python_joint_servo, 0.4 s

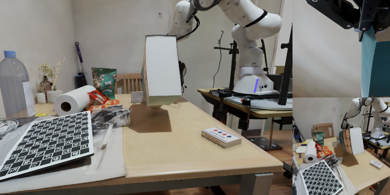R joints 5 50 -29 -130 123 46 -57, 546 27 226, 55 72 42, 3 49 -87, 6. Camera 694 808 230, -14 -97 -21, -99 14 -1
arm.servo_j([0.090, 0.877, -0.511, -2.272, 2.145, 0.808, -0.996])
arm.gripper.move(0.006)

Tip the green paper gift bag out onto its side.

arm.servo_j([0.097, 0.856, -0.421, -2.278, 2.200, 0.831, -0.934])
arm.gripper.move(0.000)
